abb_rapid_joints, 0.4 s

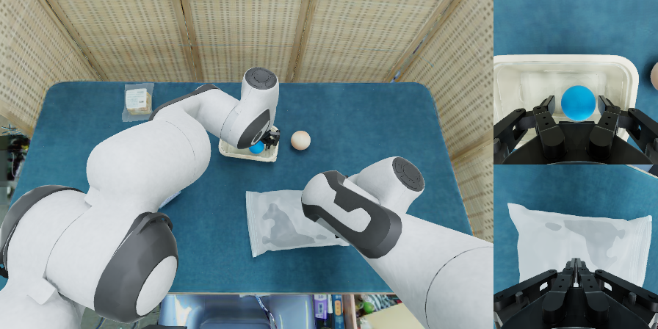R joints 8 4 -6 -149 32 148 96, 419 -209 83, -3 27 -96, -22 94 27, 1. L joints -13 47 -13 -88 13 133 -72, 644 -37 40, 0 0 -100, -7 -100 0, 64. Camera 247 -19 860, 37 1 -93, 5 -100 1
T_ROB_R: MoveAbsJ [7.6,4.5,-5.8,-149.5,32.1,148.1,95.7], vmax, fine, tool0;
T_ROB_R: g_MoveTo 1.5;
T_ROB_L: MoveAbsJ [-13.2,46.8,-13.0,-88.2,12.7,133.3,-71.8], vmax, fine, tool0;
T_ROB_L: g_MoveTo 63.9;

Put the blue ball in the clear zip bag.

T_ROB_R: MoveAbsJ [7.9,7.9,-5.2,-148.1,33.6,149.5,95.0], vmax, fine, tool0;
T_ROB_R: g_MoveTo 0.0;
T_ROB_L: MoveAbsJ [-13.1,46.6,-13.0,-88.5,13.0,133.6,-72.0], vmax, fine, tool0;
T_ROB_L: g_MoveTo 21.4;
